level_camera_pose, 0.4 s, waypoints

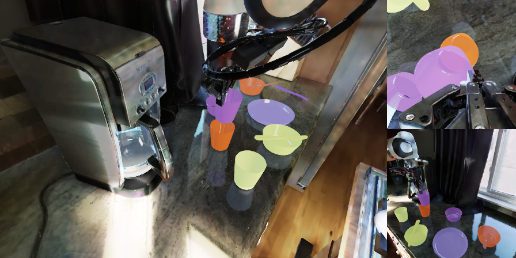R 80 261 452, 8 99 12, -72 15 -68, 3. Camera 446, 2 62 78, 100 -3 0
R520565363508599512428515432003

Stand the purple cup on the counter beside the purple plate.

R535566381510599509429513431000
